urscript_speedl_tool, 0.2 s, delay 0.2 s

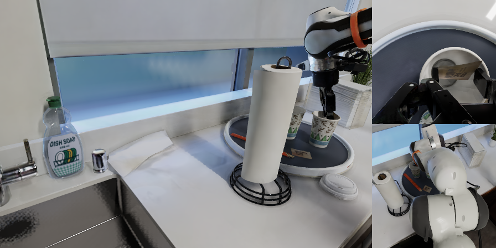R 508 284 757, 29 95 -12, -33 -2 -94, 48. Camera 416, 2 41 91, 100 -5 0

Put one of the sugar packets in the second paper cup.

speedl(in_tool([0.000, -0.001, -0.002, 0.00, 0.00, -0.03]), a=5)
rq_move(134)
